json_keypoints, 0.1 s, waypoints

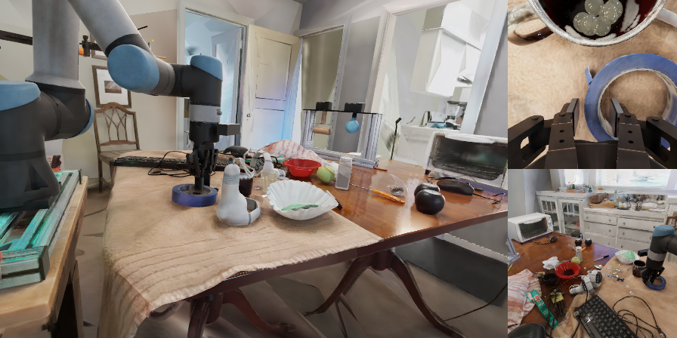R 387 -58 41, -1 -2 -100, -69 -73 2, 31. Camera 200 -677 237, 46 86 -23, 89 -46 8
{"arm": {"points": [388.1, -56.0, 161.0, 404.1, -39.8, 40.5, 369.3, -76.8, 41.6]}}

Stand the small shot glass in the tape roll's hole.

{"arm": {"points": [387.6, -56.1, 172.8, 404.2, -39.9, 52.3, 369.4, -76.8, 53.3]}}
